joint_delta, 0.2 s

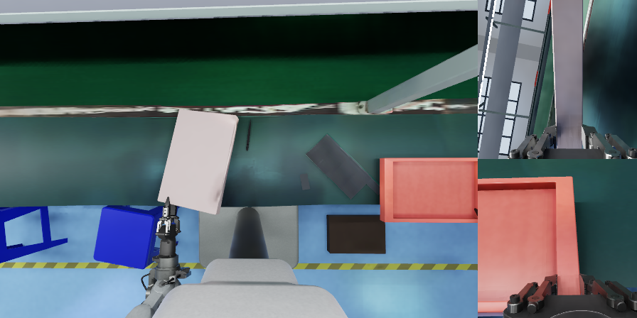R joints -138 36 74 64 56 1 -45, 138 -757 55, 59 1 -81, 0 -100 -1, 28. L joints 121 -59 -12 -102 54 15 -54, 180 255 75, 99 -1 -16, -16 -21 -96, 30. Camera 296 0 849, 2 4 -100, -1 -100 -4

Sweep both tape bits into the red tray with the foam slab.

R467549517550493519506472 L516546486450479461545470
